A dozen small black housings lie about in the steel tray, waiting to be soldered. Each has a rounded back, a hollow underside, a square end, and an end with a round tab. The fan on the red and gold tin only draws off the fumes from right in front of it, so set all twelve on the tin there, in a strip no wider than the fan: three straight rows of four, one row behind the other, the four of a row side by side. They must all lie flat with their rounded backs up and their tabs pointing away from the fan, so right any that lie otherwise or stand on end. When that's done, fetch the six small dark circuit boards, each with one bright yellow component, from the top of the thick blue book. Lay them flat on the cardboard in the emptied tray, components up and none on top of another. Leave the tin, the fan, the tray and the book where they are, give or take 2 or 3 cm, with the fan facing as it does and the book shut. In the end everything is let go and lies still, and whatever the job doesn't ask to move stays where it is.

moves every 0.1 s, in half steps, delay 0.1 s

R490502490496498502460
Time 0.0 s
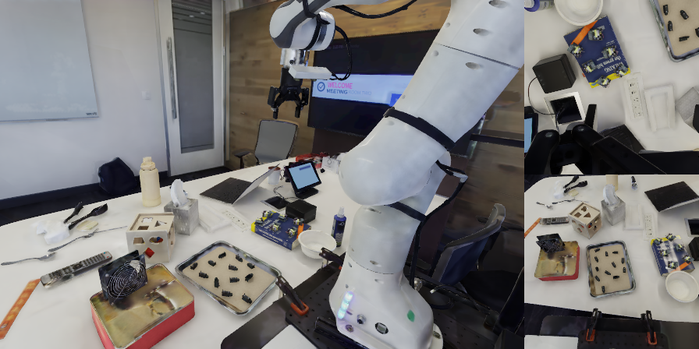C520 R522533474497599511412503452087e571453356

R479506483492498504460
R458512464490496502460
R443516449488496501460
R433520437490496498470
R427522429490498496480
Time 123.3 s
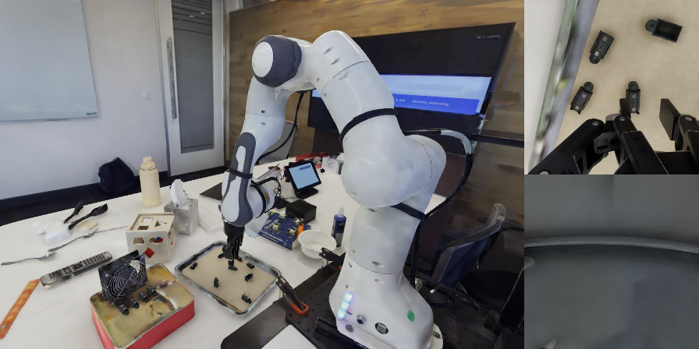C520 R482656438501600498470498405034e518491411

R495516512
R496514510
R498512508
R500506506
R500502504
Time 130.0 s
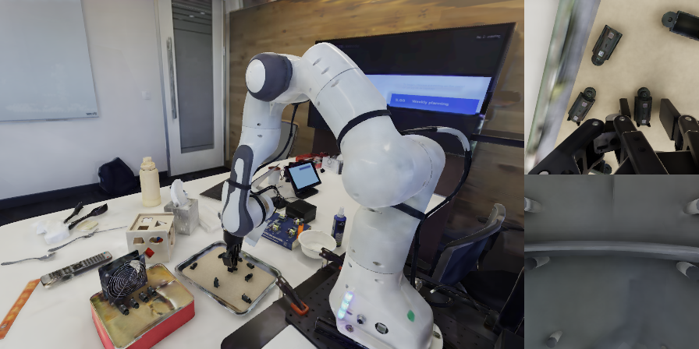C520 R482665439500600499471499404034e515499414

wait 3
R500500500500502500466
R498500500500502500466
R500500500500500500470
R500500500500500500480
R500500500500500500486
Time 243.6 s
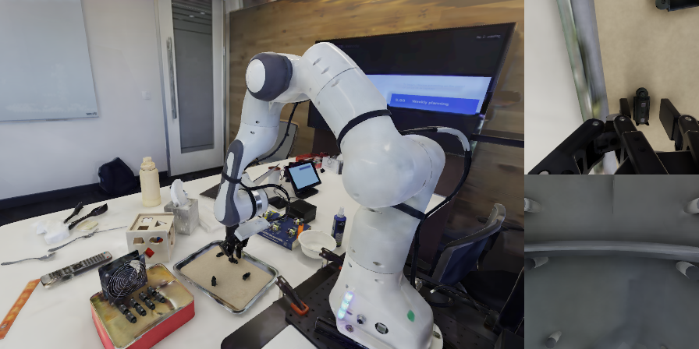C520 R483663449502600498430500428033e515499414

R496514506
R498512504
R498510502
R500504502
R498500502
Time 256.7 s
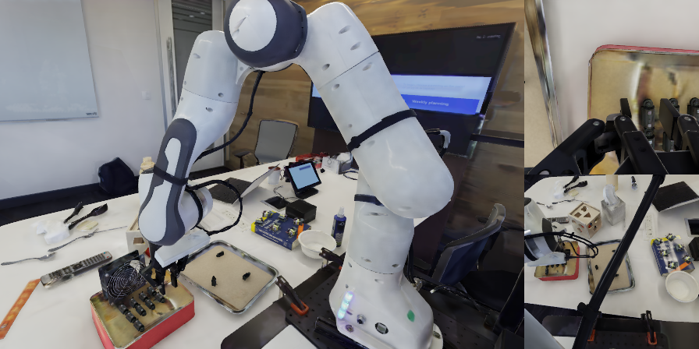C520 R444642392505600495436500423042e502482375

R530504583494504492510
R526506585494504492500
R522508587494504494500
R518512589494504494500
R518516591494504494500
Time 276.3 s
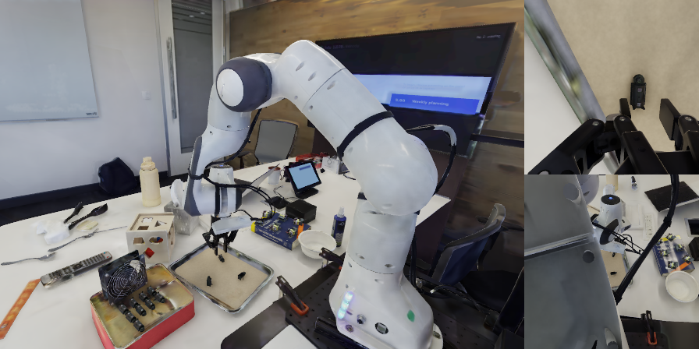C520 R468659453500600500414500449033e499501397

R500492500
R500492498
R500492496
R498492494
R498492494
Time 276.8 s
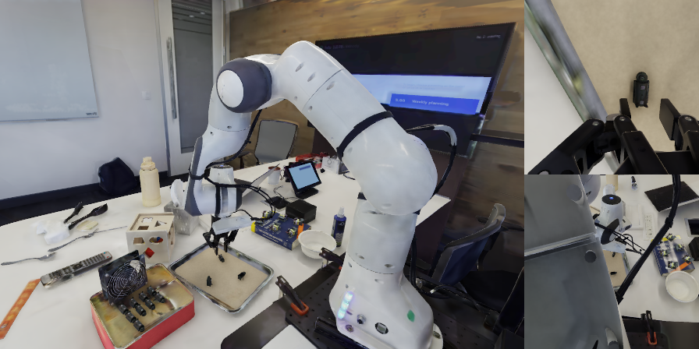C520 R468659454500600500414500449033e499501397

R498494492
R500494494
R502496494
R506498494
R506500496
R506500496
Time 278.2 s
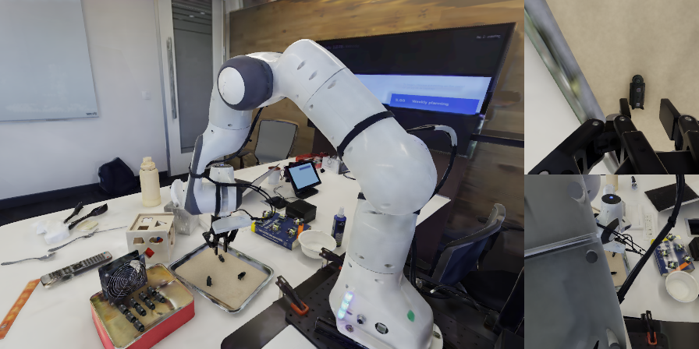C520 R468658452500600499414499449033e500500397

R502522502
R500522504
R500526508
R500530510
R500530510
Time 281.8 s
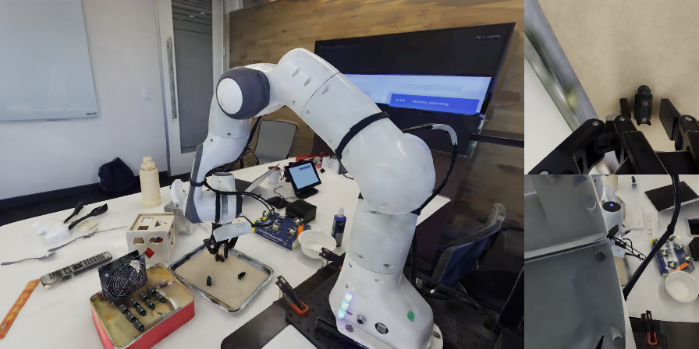C520 R469665452500600500414500449033e499505400

hold
hold
hold
hold
hold
R500500500500500500466
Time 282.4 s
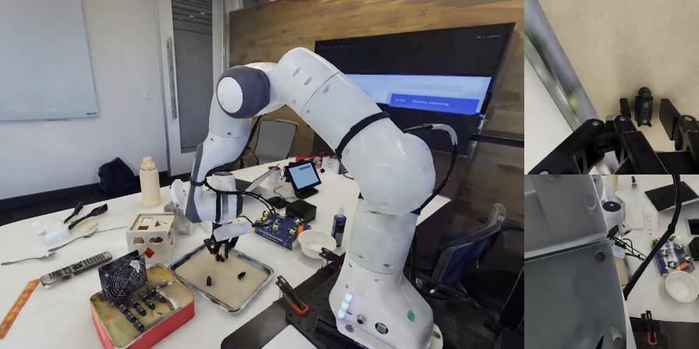C520 R469665452500600500414500449033e499505400

R500500500500500500466
R500500500500500500470
R500500500500500500480
R500500500500500500486
R500500500500500500486
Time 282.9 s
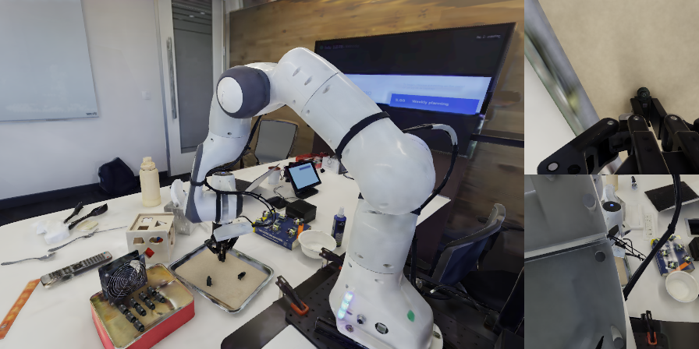C520 R469665452500600500414500449014e499504399

R500500500500500500486
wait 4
R500490500
R500480500
R496456490500496500490
R493436480498492498490
R481424447498486498490
R472418417498484498490
R469430401500484496490
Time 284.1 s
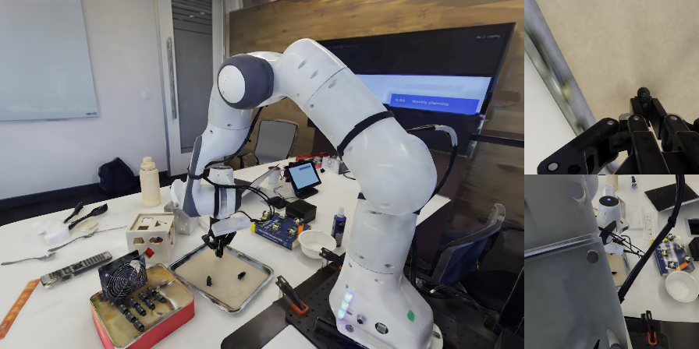C520 R465656447498600500417498445014e499498394

R473442399500484496490
R478454407500488494490
R491470438500494496490
R489476444502496496490
R485478445502496496490
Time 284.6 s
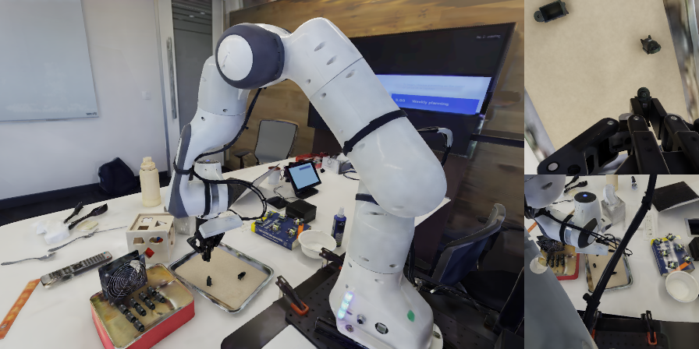C520 R459648429498600498422498437014e499489383

R479476433502494496490
R482480449504496496490
R479480443504496496490
R477482441504494496490
R473482431504494498490
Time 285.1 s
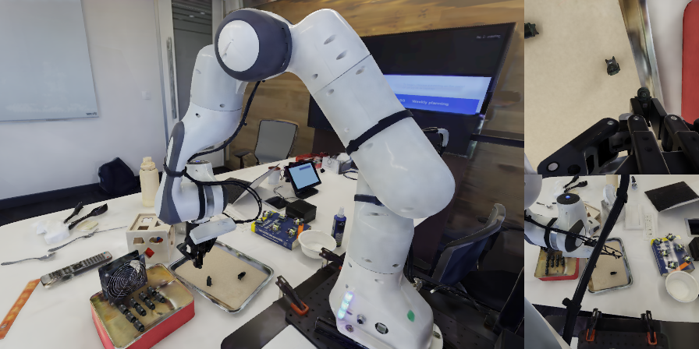C520 R454645417499600498426498433014e499486375

R480486449
R477486445502496498490
R473486443504496498490
R469486433504494498490
R476488449e503492470
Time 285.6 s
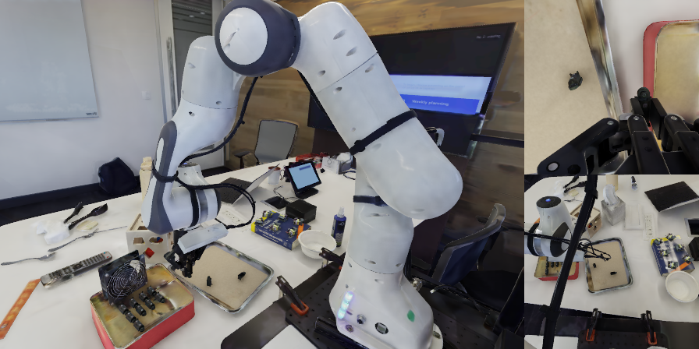C520 R449643403499600498430498429014e499484368

R475490443504496498490
R473492441502494498490
R467492432502494498490
R473494445
R469496437502496498490
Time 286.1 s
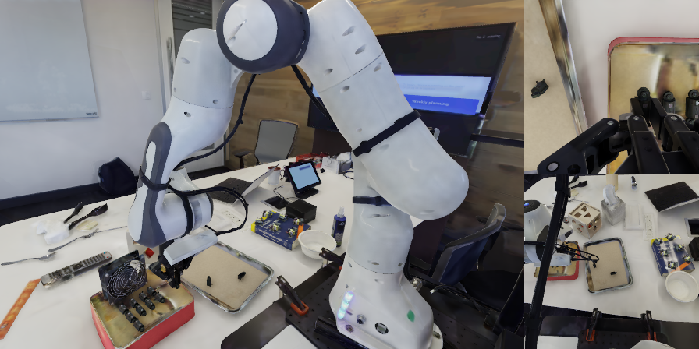C520 R444642390499600499434499425014e499483361

R465498434502494498490
R461500432502494498490
R459506430502492498490
R459510436502492498490
R461516448502492498490
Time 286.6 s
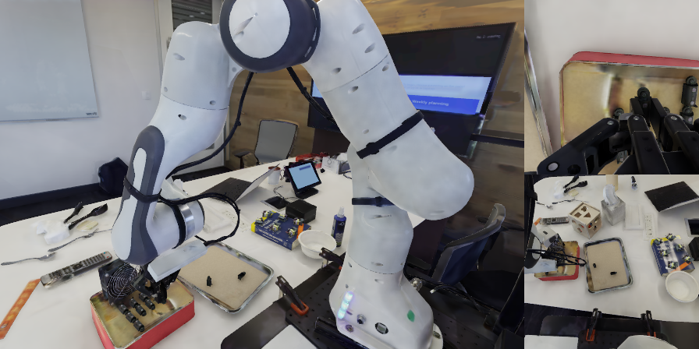C520 R439641376499600499439499421014e499483354

R469530469
R475542489
R480548501
R482542507
R480540505
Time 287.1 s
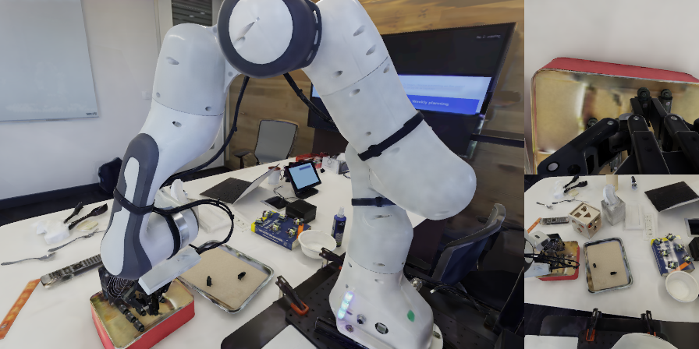C520 R438644372500600499442499419014e498485351

R478536505
R476534505
R474534507
R472534507
R472532507
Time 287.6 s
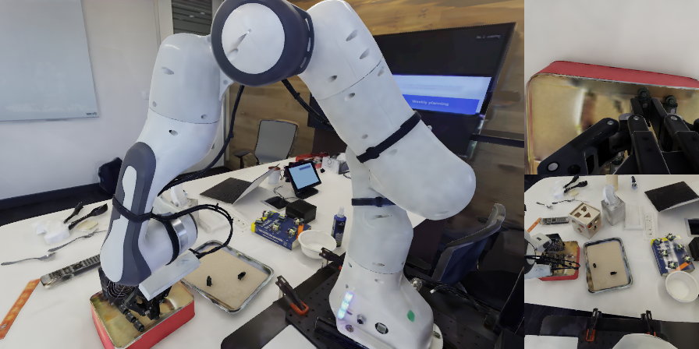C520 R438647371501600499442500419014e496488351

R470530507
R472526505
R474522505
R476520505
R478518505
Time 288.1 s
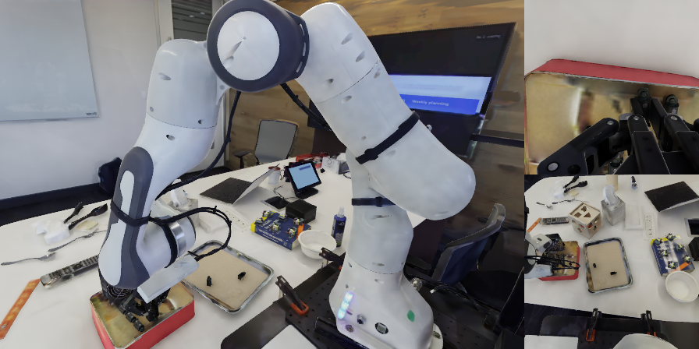C520 R437649372501600499442500419014e495490351

R478518507
R482518507
R488514505
R494508502
hold
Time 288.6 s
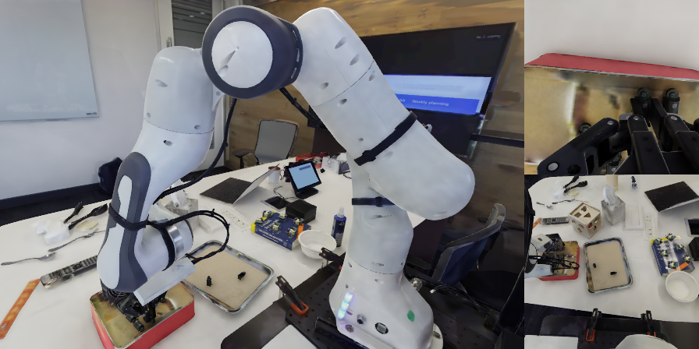C520 R434651372500600500440500420014e493492352

hold
R502496498
R502496500
R502496500
R502496500
R502496500
R502496500
R502496500
R502496500
R502496500
R502496500
R502496500
R502496500
R504496500
R504498500
R506498500
R506500500
R506500500
R504498500
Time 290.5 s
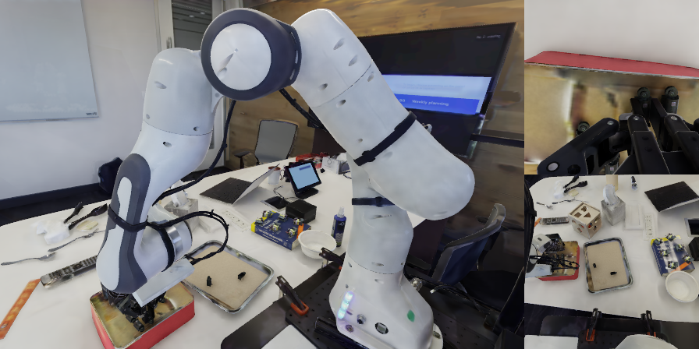C520 R434651372500600500440500420014e493492352

hold
hold
hold
hold
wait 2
R500502500500498500514
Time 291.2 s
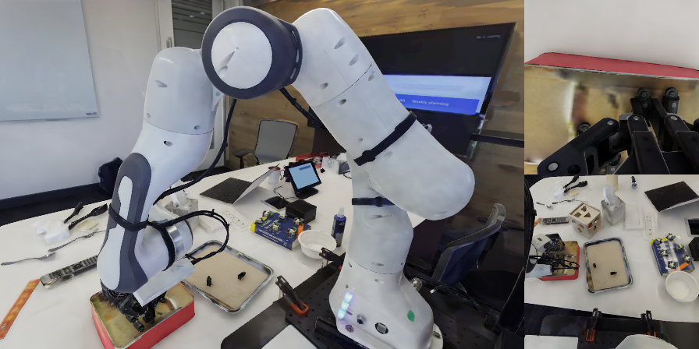C520 R434651372500600500440500420014e493492352

R500502500500500500506
R500502500500500500506
hold
hold
hold
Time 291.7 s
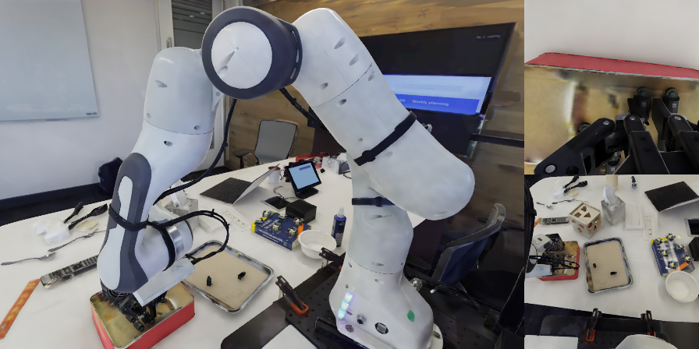C520 R434651372500600500440500420019e494491352

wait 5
R500492500
R500482500
R502458502
R506434506
R533436522
R558444537
R572460547
R581474556498498498500
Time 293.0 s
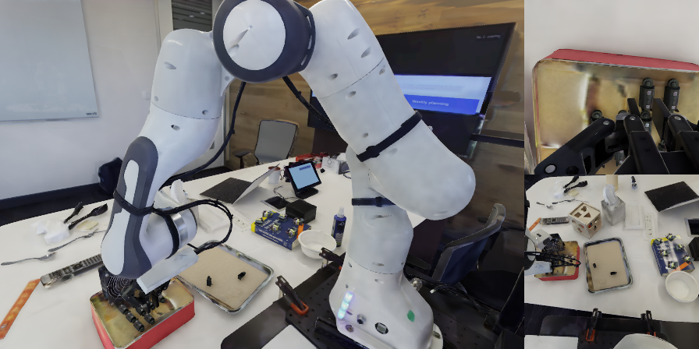C520 R439643376500600500440500420019e498485353

R579482562
R579486564
R554488541
R554490537
R554490539498498504500
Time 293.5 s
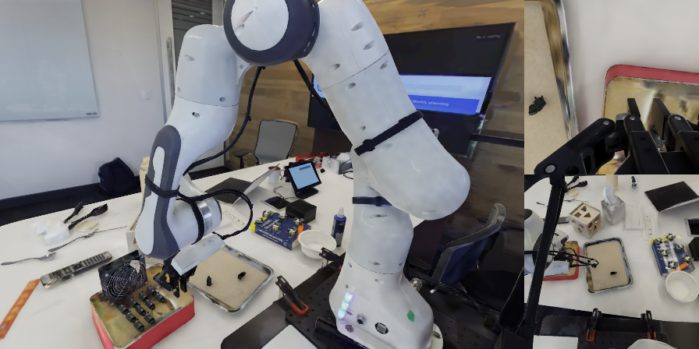C520 R453642387502600500441501420019e501481361

R564492547
R548492538
R550492542
R552494544
R560496551
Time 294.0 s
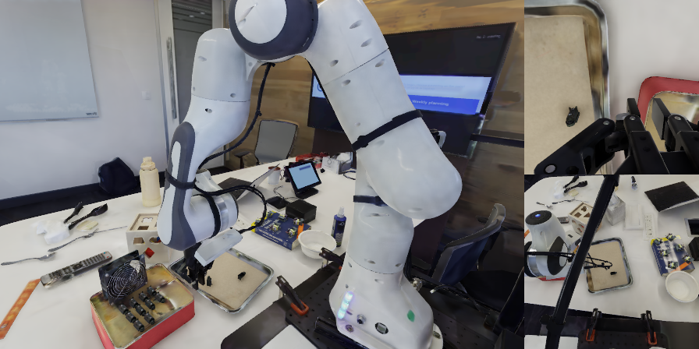C520 R464643395502600500441501419019e504479369

R546494540
R550496544
R552496546
R560498551500498506500
R546496540
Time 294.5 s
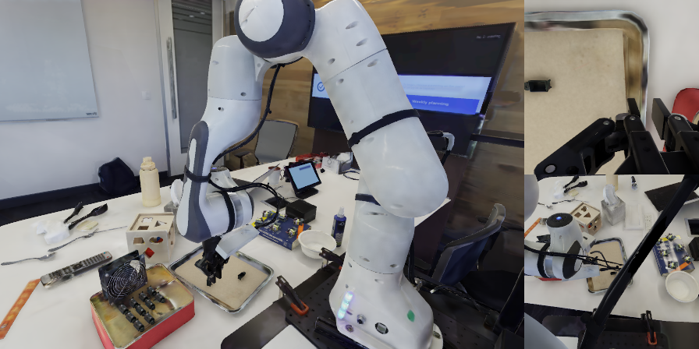C520 R475645404502600499442500419019e507478379

R548498544
R550500548
R559504553
R544504542
R548508546
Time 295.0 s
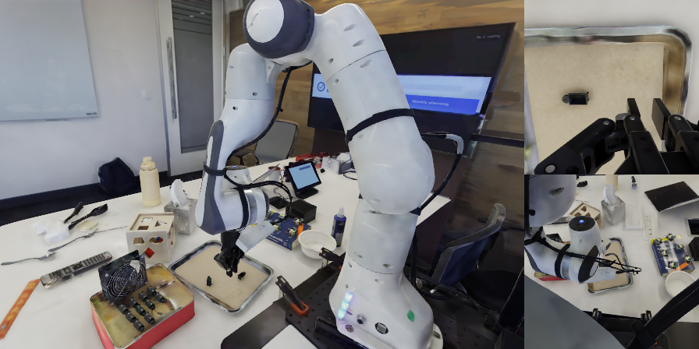C520 R487645413501600499441500419019e512479390

R550514550
R559520555
R544518544
R546526546502496502500
R546530548
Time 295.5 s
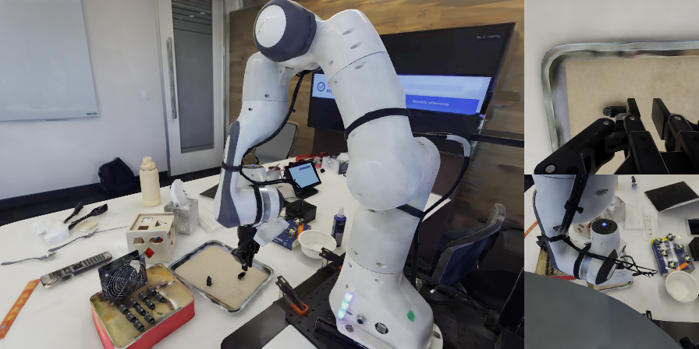C520 R497647421501600498441499419019e518480400

R546534546
R546542544
R538548540
R526548537
R507550528
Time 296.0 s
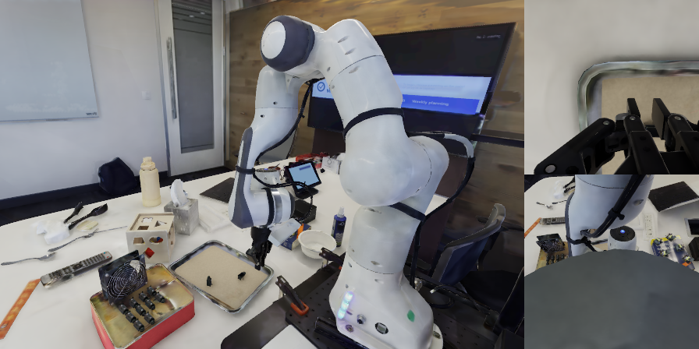C520 R508653427502600499442500418019e522485409

R493548522
R485546517
R483538515
R485534513
R487532515
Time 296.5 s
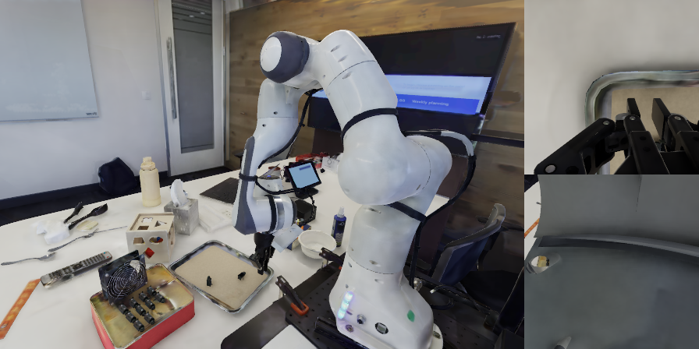C520 R509658428502600498443500418019e522490414

R487528515
R487528515
R487526515
R487524515
R487522515
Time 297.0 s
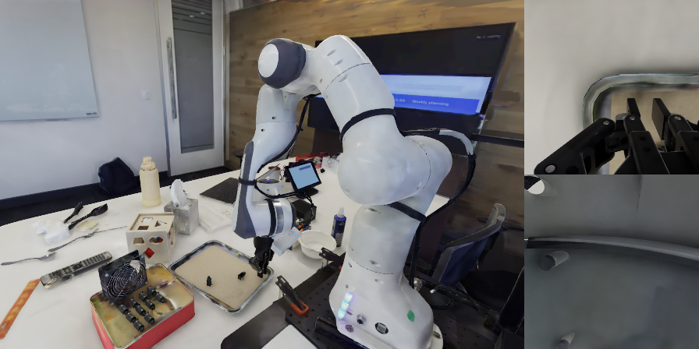C520 R509661428502600499443500418019e521493416

R489518515
R489516515
R489512515
R487512515
R487510515
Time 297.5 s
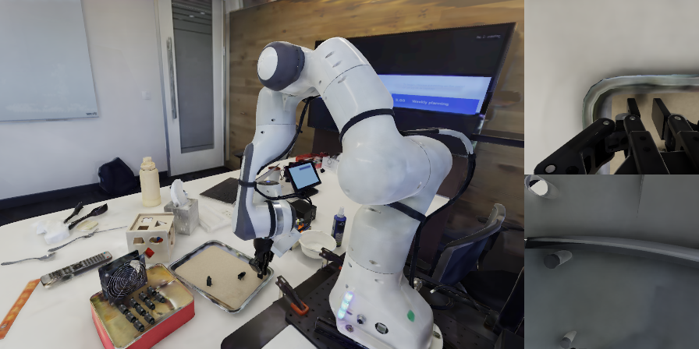C520 R508662429501600499443500418019e521494417

R490510510
R494508506
R498506504
hold
hold
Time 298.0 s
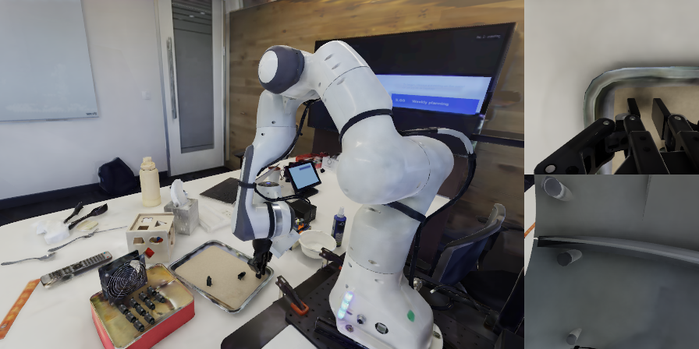C520 R507664430500600500443500418019e522496418

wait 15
R508496498
R514498497
R520498497
R526498499
R530498499
R532498498
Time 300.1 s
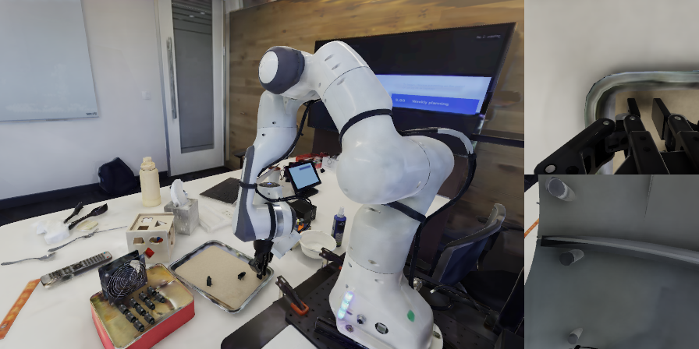C520 R509664430500600500443500418019e523496419

R532498496
R530498497
R530498495
R528498493
R524500491
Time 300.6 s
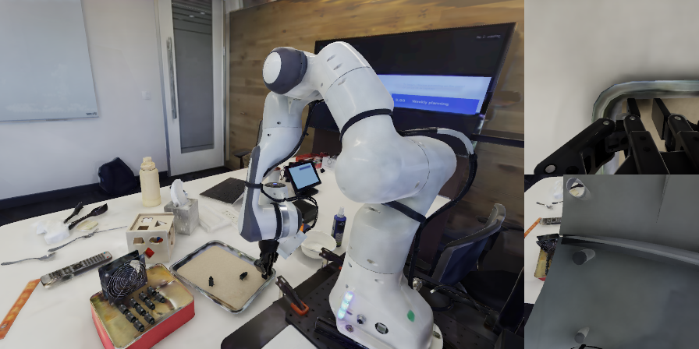C520 R513663430500600500443500418019e525496420

R524500491
R522500491
R520500491
R520500491
R514500493
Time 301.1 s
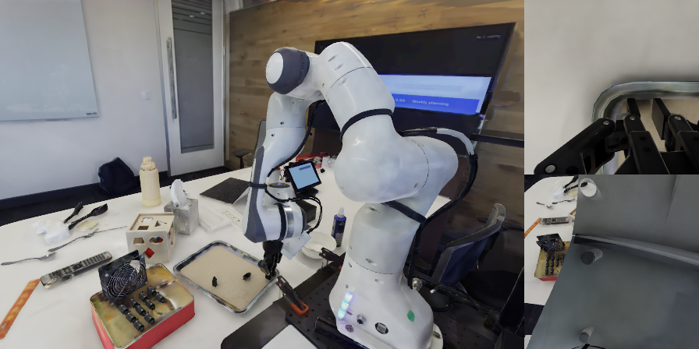C520 R516663429500600500443500418019e527496421

R510502494
R508502496
R506502496
R506502496
R506502496
R504502496
R504502496
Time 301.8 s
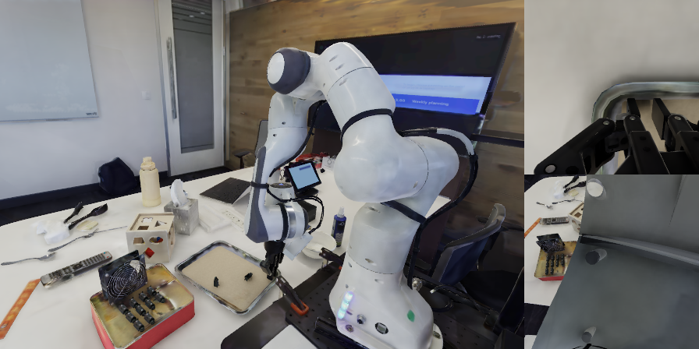C520 R518663428500600500443500418019e528496422

hold
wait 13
R498492502
R498482502
R490458500500498500500
R484436499500496500500
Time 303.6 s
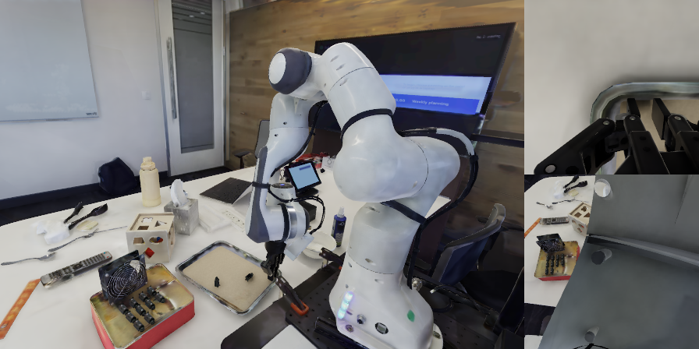C520 R518663428500600500443500418019e528495421

R458428492500492500500
R435428481498490498500
R425438474498492498500
R414450470498494496518
R412460470498496496518
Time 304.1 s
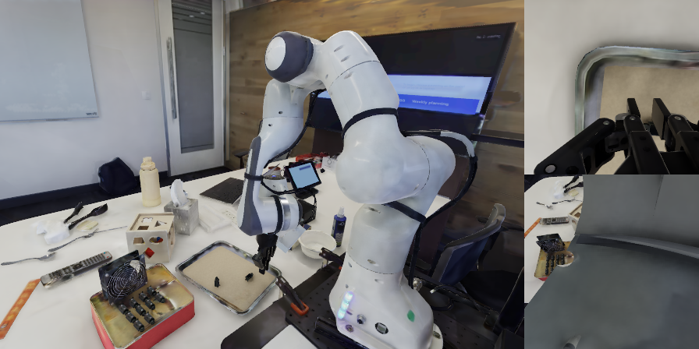C520 R506655427499600501450500414022e524488413

R411468474498496496515
R437476487498500498505
R436482491498500498500
R434486493496500498500
R422488492496498496500
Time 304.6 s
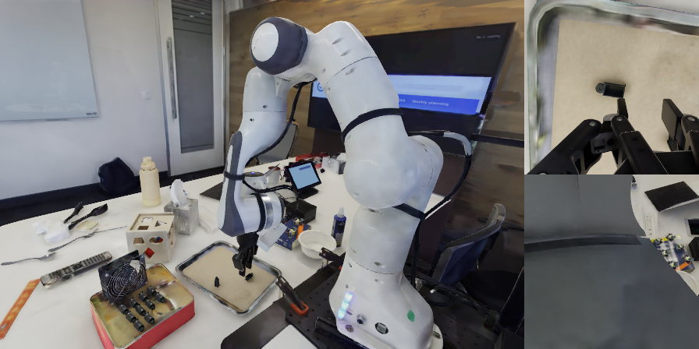C520 R492653422499600501455500411037e515485403

R434488493
R436492491498500498500
R443494491
R450498492498502498500
R454500496498502496500
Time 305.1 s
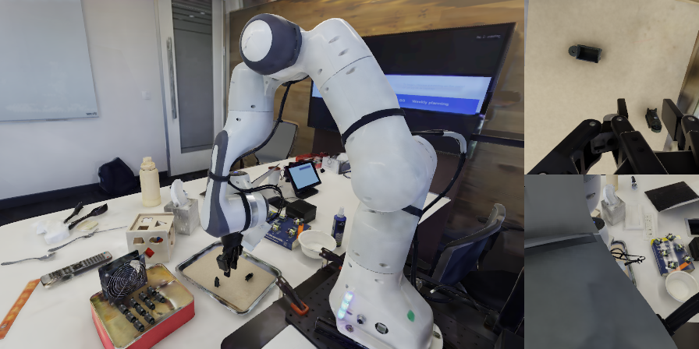C520 R480652419499600500459500409037e509486397

R462504496
R468506498498502496500
R474508497
R478510499498502496500
R478510501
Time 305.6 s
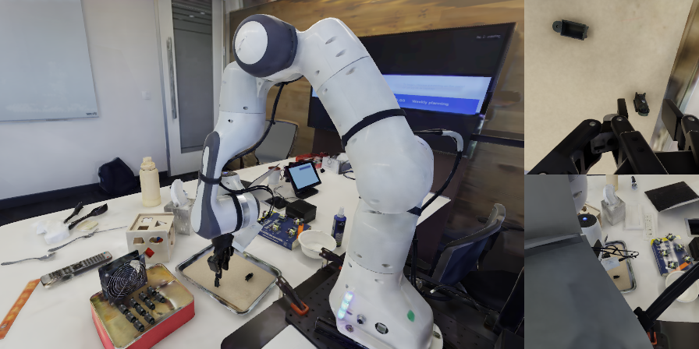C520 R475653418499600500462500408037e506487394

R478508499498502498500
R478508499
R484506499
R488504501
R492500500
